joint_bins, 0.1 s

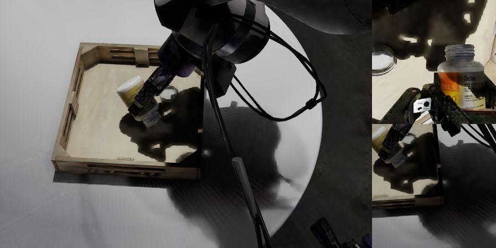R joints -30 43 28 -104 32 138 -63, 663 67 63, 10 63 -77, -54 69 48, 55. Camera 160 278 806, 47 -30 -83, -54 -84 0

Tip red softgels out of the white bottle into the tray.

131 126 127 126 124 132 126 43
